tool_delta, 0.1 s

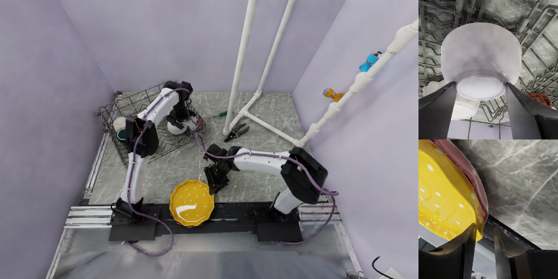R 32 807 219, -38 90 -20, 83 43 36, 21. L -153 759 574, 0 100 3, -61 3 -80, 59. Camera 855, 2 86 52, 100 -2 0

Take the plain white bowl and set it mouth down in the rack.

R503494501503502500499 L508505507496502499459
